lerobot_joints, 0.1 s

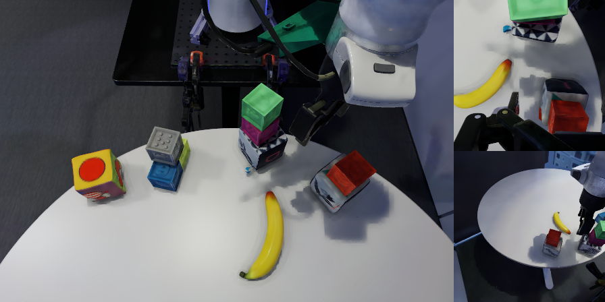R joints 10 -2 8 -150 -2 149 -20, 413 132 194, 1 -3 -100, -65 76 -3, 88. Camera 673 -19 615, -45 -1 -89, -2 100 0
{"j1.pos": 9.9, "j2.pos": -1.9, "j3.pos": 8.3, "j4.pos": -150.5, "j5.pos": -2.5, "j6.pos": 148.8, "j7.pos": -19.6, "grip.pos": 100}

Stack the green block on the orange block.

{"j1.pos": 8.8, "j2.pos": -9.4, "j3.pos": 5.5, "j4.pos": -156.2, "j5.pos": 1.9, "j6.pos": 146.7, "j7.pos": -29.9, "grip.pos": 100}
